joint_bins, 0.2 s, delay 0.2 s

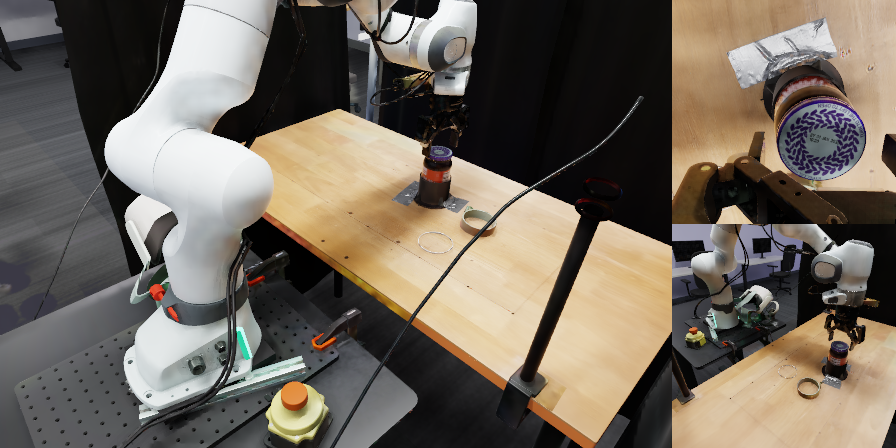R joints 19 32 -11 -97 6 130 101, 667 113 136, 0 -1 -100, 100 -8 0, 88. Camera -192 -560 674, 50 64 -58, 78 -62 0

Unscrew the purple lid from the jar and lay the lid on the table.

128 128 128 128 128 128 128 139
